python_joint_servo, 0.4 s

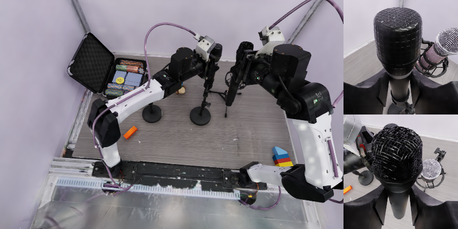R joints 30 72 109 -59 10 12, 279 -163 442, 87 33 -36, 30 -94 -13, 34. L joints -45 102 93 4 5 -6, 387 -105 340, 64 -76 -10, -75 -65 12, 34. Camera -165 33 912, 47 2 -88, 7 -100 1
right.servo_j([0.526, 1.257, 1.907, -1.023, 0.169, 0.204])
right.gripper.move(0.034)
left.servo_j([-0.791, 1.773, 1.623, 0.062, 0.081, -0.101])
left.gripper.move(0.034)

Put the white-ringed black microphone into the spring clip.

right.gripper.move(0.000)
left.servo_j([-0.803, 1.812, 1.959, -0.190, 0.073, -0.046])
left.gripper.move(0.000)
